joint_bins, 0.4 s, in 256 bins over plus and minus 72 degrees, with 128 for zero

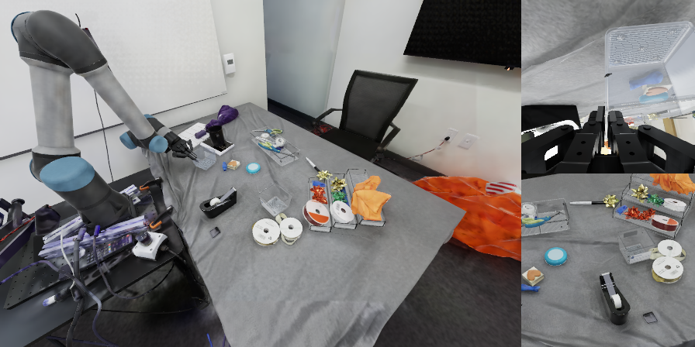R joints -154 -59 139 -173 -148 -87, 390 108 90, 40 -74 -53, 90 42 10, 3. Camera 272 -718 627, 39 63 -67, 82 -57 -6

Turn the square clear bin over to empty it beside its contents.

128 128 128 127 128 128 1
